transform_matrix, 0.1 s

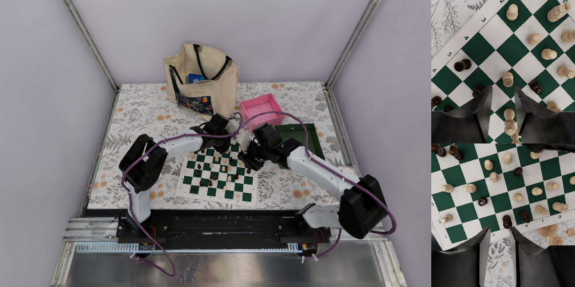R 230 -101 119, 26 54 -80, 91 -41 2, 27. L 341 -16 58, 41 -48 -78, -78 -63 -2, 28. Camera -175 6 964, 50 2 -86, 0 -100 -2
right matrix: 0.316 0.911 0.265 0.230 0.732 -0.412 0.542 -0.101 0.603 0.023 -0.797 0.119; gripper: 0.027
left matrix: 0.480 -0.777 0.407 0.341 -0.613 -0.629 -0.478 -0.016 0.628 -0.019 -0.778 0.058; gripper: 0.028

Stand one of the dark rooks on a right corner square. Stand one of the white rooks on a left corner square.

right matrix: -0.006 0.997 0.071 0.217 0.748 -0.042 0.662 -0.067 0.664 0.057 -0.746 0.073; gripper: 0.028
left matrix: 0.443 -0.793 0.417 0.345 -0.593 -0.608 -0.528 -0.026 0.673 -0.013 -0.740 0.062; gripper: 0.030
